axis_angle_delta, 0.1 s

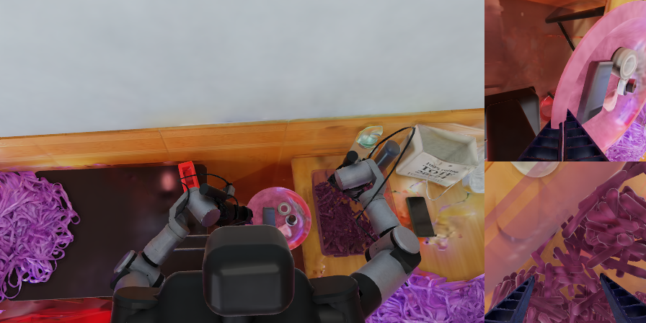R 429 -425 33, 19 -16 -97, -65 -76 0, 81. L 313 -56 81, 5 -56 -83, 7 -82 56, 4. Camera -15 -10 1331, 42 -2 -91, -5 -100 0

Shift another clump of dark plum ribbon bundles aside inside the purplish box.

right position: 0.1 -0.1 -0.5; rotation: -0.34 0.35 0.87 0.2; gripper: 8.2
left position: 0.0 0.0 0.0; gripper: 0.0
